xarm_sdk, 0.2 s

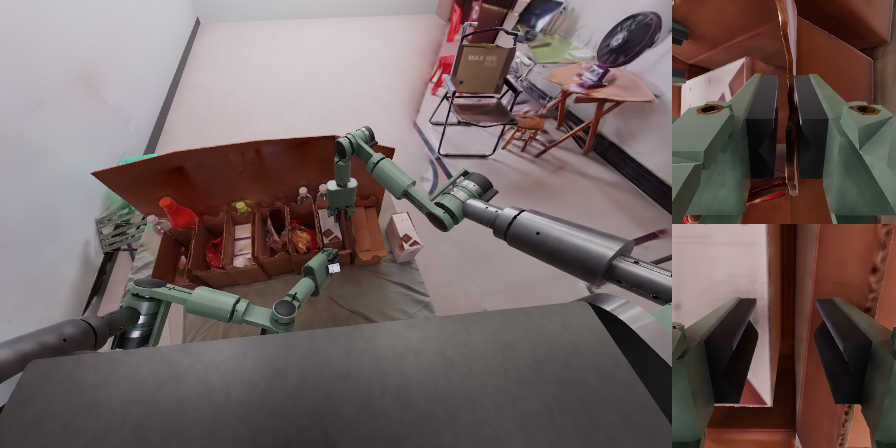R 610 -70 185, 0 0 -100, 8 -100 0, 29. L 460 -29 172, 68 -41 -62, -70 -10 -71, 8. Base. Head -6 57. Camera 109 -5 926, 54 -5 -84, -10 -100 -1
right.set_servo_cartesian([610.3, -69.7, 185.4, -179.8, 0.2, 4.9])
right.set_gripper_position(331)
left.set_servo_cartesian([460.4, -29.2, 172.3, -131.0, -20.5, -104.1])
left.set_gripper_position(87)
base.move(0.0, 0.0, 0.0)
head.move(-5.7, 57.3)

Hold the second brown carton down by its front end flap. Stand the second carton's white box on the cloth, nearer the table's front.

right.set_servo_cartesian([610.2, -78.0, 182.2, -180.0, 0.4, 4.7])
right.set_gripper_position(787)
left.set_servo_cartesian([455.1, -29.7, 168.4, -125.5, -18.0, -106.4])
left.set_gripper_position(110)
base.move(-0.1, -0.1, 0.0)
head.move(-5.7, 57.2)
